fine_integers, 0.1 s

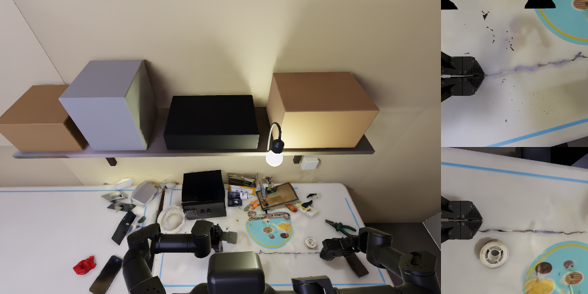R 246 -504 36, 0 24 -97, 100 1 0, 1. L 299 34 24, -3 -13 -99, -97 25 0, 1. Camera -59 29 1256, 67 -2 -75, -4 -100 -1
24636,-50401,3575,-20906,-21030,-2541,139,29884,3373,2391,18543,-23988,1300,142

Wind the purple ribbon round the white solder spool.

24627,-50459,3582,-20896,-21048,-2538,0,29993,3970,2489,18546,-23954,1332,0
